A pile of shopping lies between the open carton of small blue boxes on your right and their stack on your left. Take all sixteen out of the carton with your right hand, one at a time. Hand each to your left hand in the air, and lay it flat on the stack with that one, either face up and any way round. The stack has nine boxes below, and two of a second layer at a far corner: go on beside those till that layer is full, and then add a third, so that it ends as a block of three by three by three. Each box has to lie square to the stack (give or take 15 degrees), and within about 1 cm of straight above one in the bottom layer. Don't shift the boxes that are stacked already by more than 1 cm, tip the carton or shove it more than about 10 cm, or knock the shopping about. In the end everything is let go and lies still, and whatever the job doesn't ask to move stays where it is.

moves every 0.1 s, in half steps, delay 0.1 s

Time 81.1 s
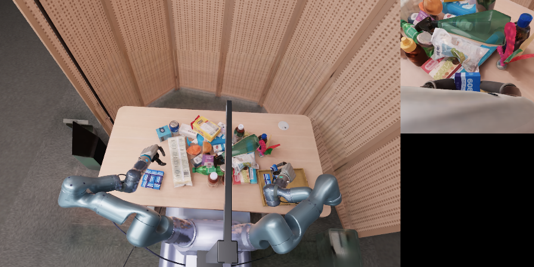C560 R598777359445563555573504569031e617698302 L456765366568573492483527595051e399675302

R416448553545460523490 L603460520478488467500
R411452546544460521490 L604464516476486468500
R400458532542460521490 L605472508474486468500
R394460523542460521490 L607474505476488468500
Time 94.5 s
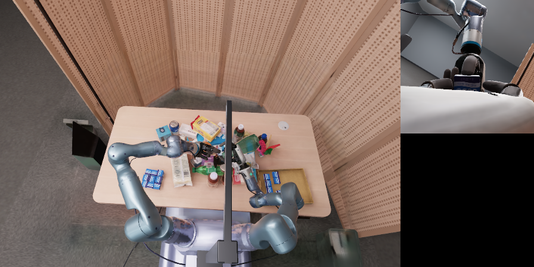C560 R526747368409461485508449586043e597732306 L524747369600507496496586552032e427677332

R524502498499502496500 L480498502503502504490
R546504496499502492500 L460498503503504506490
R579510490497506474500 L428500507512508520490
R598514483494510456500 L410502506522514535490
R614518480491512449500 L400502508527518540490
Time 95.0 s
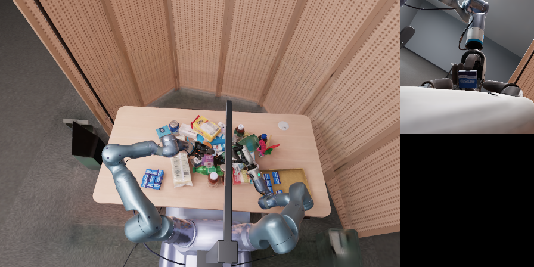C560 R537749367404474488503449586043e606724303 L514747368598518490491581558032e423674329

R611522474489512449500 L397508506525520540490
R611526470491512449500 L393514505523520541490
R608528467491510449500 L393518505523520539490
R605534463489512449500 L391524505525520538490
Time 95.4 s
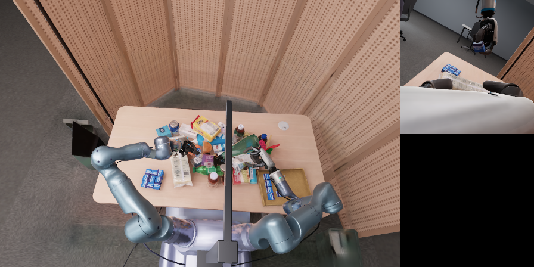C560 R560754361401511497492456589043e619703296 L494749369586548481481565574032e419666322

R603536461489512449500 L391528503525520540490
R601542460489512449500 L390534499523522541490
R599544460491512449500 L388540500521524541490
R594550459491512449500 L386550498521524539490
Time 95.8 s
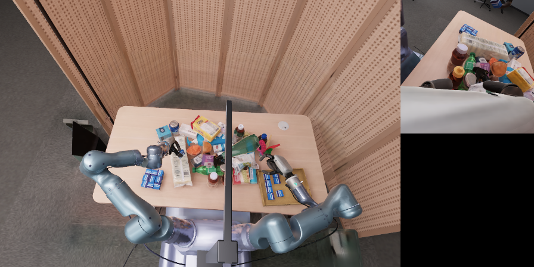C560 R581762354412548503485466593043e623688290 L473756369565573479479544587032e414664317

R592554459491512449500 L388556498521524539490
R586562460489514451500 L391570493521526537490
R582568461489514451500 L395578492521526537490
R573578463490514453500 L403594489518526535490
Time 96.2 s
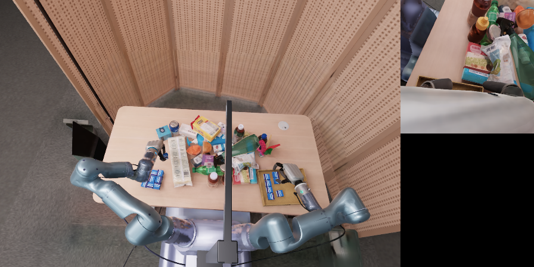C560 R600774346439579506481478596043e624685285 L450768370538591483488523597032e406672312

R565586464490514453500 L413604491518528533490
R551594469490514455500 L428614493517526529490
R544600474490514455500 L441620490517526527490
R527598483493512459500 L466610490514522522490
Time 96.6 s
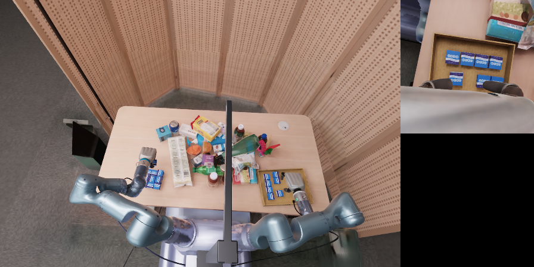C560 R614792339473596504484492598043e624695284 L434788369513599492504507600032e399692306

R516592487493512463500e483604495 L480598489511518518490
R505568493495510474500e482580493 L491568495508512511490
R499548496498508486500 L495548495505508507490
R500522500499504494500 L496522499503504504490
